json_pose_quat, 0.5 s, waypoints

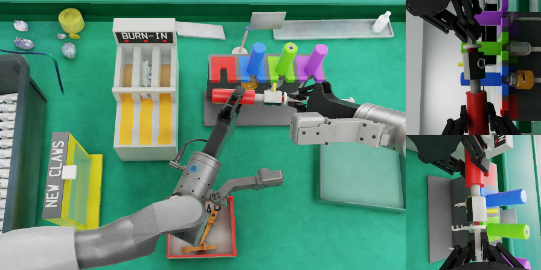R 458 -167 261, 60 53 -61, 72 -1 70, 8. L 472 -66 250, 89 -45 3, -1 -9 -100, 26. Camera 155 24 838, 38 -3 -93, -2 -100 2
{"right": {"position": [0.458, -0.167, 0.261], "rotation": [0.076, 0.560, 0.700, 0.437], "gripper": 0.008}, "left": {"position": [0.472, -0.066, 0.250], "rotation": [0.353, -0.389, 0.577, -0.625], "gripper": 0.026}}

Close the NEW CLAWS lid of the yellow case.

{"right": {"position": [0.459, -0.160, 0.261], "rotation": [0.075, 0.559, 0.700, 0.437], "gripper": 0.000}, "left": {"position": [0.473, -0.066, 0.249], "rotation": [0.353, -0.390, 0.576, -0.625], "gripper": 0.000}}
